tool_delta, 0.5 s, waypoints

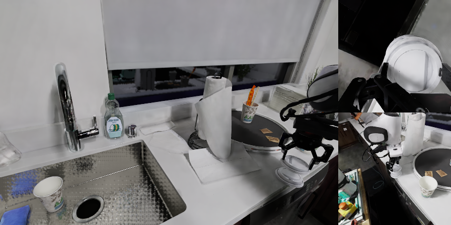R 484 396 464, -10 99 -13, -80 0 60, 76. Camera 468, 2 42 91, 100 -5 0

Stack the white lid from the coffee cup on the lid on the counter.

R500499518500500500489
